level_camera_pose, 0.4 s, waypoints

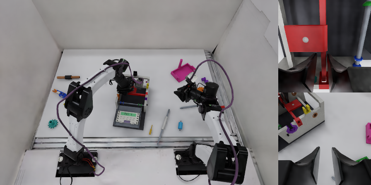R 207 768 487, -67 28 68, 71 1 70, 22. L -76 866 536, 44 90 -6, -14 1 -99, 22. Camera 946, 0 85 53, 100 0 0
R552692372433528568571501570022 L481716384544590494486501401022

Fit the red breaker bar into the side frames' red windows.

R552692372433528568571501570023 L481715384545589494485500401022
